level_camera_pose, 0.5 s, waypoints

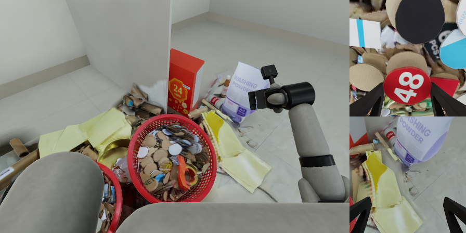R 346 437 526, 13 65 75, 98 -22 2, 89. L -475 717 254, 0 100 0, 79 0 -61, 55. Base. Camera 914, 0 72 70, 100 0 0
R587609381513565575598478502089 L381679314500600500579500439055 B500500500

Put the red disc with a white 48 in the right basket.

R587609381513565575598478502088 L417650329493599512571514431049 B500500501
